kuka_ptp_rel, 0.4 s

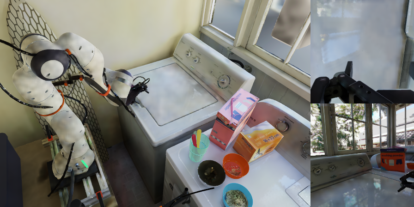R joints 16 -10 -5 -153 -114 171 29, 460 134 36, 65 0 -76, -76 -1 -65, 88. Camera 90 -729 899, 33 63 -70, 89 -46 0

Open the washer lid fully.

PTP_REL {A1 0.30, A2 3.62, A3 0.19, A4 2.58, A5 -5.52, A6 -0.50, A7 6.17}
GRIP(88.1)
